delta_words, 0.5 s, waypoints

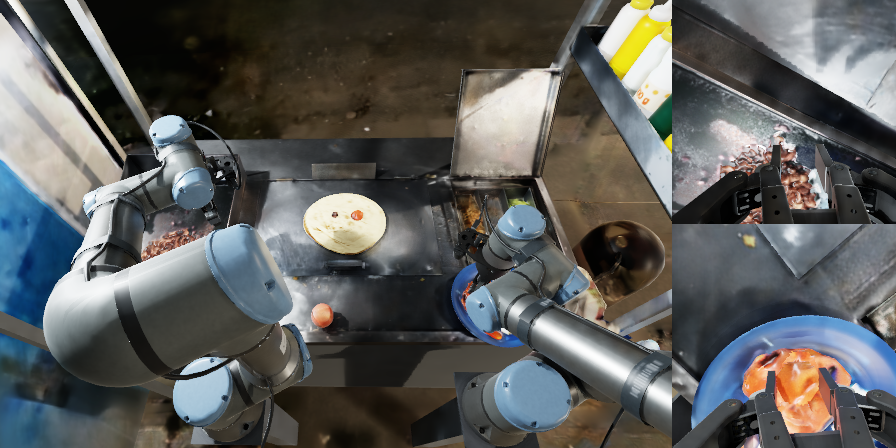R 351 900 393, 0 100 0, 60 0 80, 39. L -346 805 559, 0 100 0, 46 0 -89, 32. Camera 1181, -2 83 55, 100 2 0

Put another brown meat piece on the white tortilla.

R right 0 tipaway 0 close 1 L left 119 down 99 near 47 cw 32 close 1
